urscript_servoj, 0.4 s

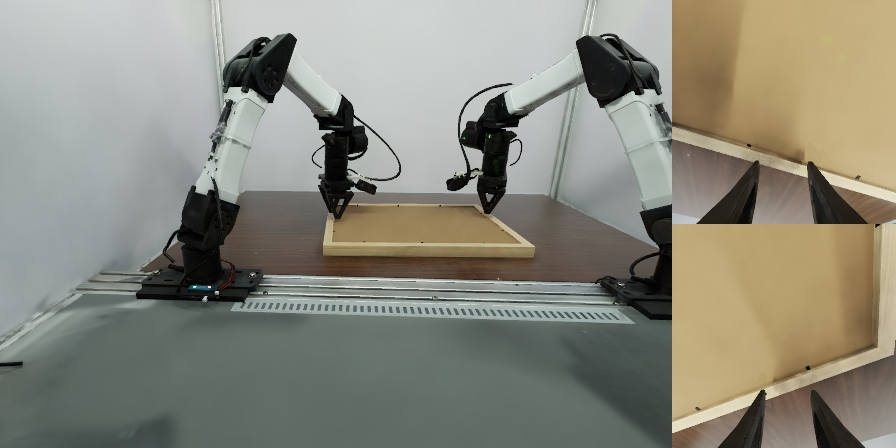R joints 27 121 95 -60 3 -44, 377 -218 53, 9 -3 -100, 94 -33 9, 44. L joints -34 117 89 -60 -3 35, 328 188 46, 4 3 -100, -93 -36 -5, 49. Camera -560 130 303, 95 6 -31, 6 -100 0
servoj([0.4731, 2.1126, 1.6612, -1.0555, 0.0557, -0.7698]) # right
rq_move(136) # right
servoj([-0.5983, 2.0487, 1.5477, -1.0471, -0.0515, 0.6066]) # left
rq_move(124) # left

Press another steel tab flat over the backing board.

servoj([0.4727, 2.1352, 1.6621, -1.0455, 0.0619, -0.7632]) # right
rq_move(138) # right
servoj([-0.5901, 2.0559, 1.5515, -1.0264, -0.0791, 0.6068]) # left
rq_move(123) # left
